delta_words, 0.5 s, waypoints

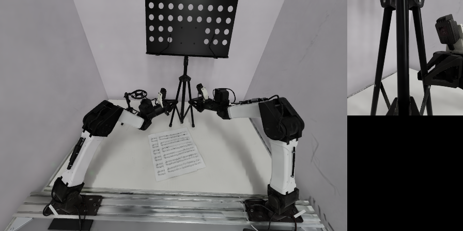R 110 475 678, -81 20 55, -58 -12 -81, 13. L 17 477 677, 86 -17 49, 47 -15 -87, 13. Camera 665, 1 65 76, 100 -1 0

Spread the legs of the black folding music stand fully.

R right 35 up 4 near 25 tipnear 3 cw 1 tipright 14 close 13 L left 38 down 5 near 15 tipnear 2 cw 5 tipleft 14 close 13
